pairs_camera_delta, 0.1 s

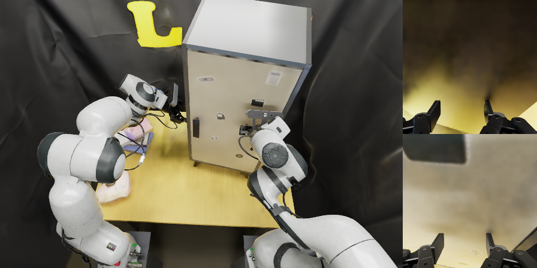R 217 -27 966, 7 -25 97, 100 7 -5, 63. L -67 -90 1182, 73 37 57, 1 83 -55, 64. Camera 1382, 1 -54 -84

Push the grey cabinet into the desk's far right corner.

R: position x=+29 y=-41 z=+6 rotation rx=+1.5 ry=-1.4 rz=-2.9 grip=-1 | L: position x=+32 y=+3 z=-26 rotation rx=-1.2 ry=+0.0 rz=-2.4 grip=-1
